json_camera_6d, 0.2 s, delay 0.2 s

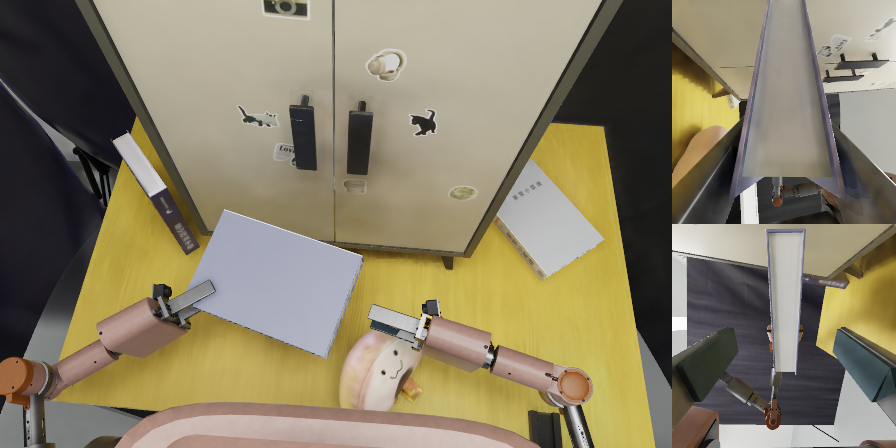R 66 146 813, -93 -29 21, 10 34 93, 77. L -204 111 858, 87 -49 7, -11 -34 -93, 34. Camera 1103, 0 -44 -90
{"right": {"position": [0.066, 0.146, 0.813], "rotation": [0.344, -0.894, 0.289, 0.103, 0.341, 0.934], "gripper": 0.077}, "left": {"position": [-0.204, 0.111, 0.858], "rotation": [-0.480, -0.805, 0.349, -0.110, -0.340, -0.934], "gripper": 0.034}}

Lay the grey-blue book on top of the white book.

{"right": {"position": [0.019, 0.132, 0.824], "rotation": [0.336, -0.899, 0.282, 0.111, 0.335, 0.936], "gripper": 0.062}, "left": {"position": [-0.204, 0.111, 0.858], "rotation": [-0.480, -0.805, 0.349, -0.110, -0.340, -0.934], "gripper": 0.000}}
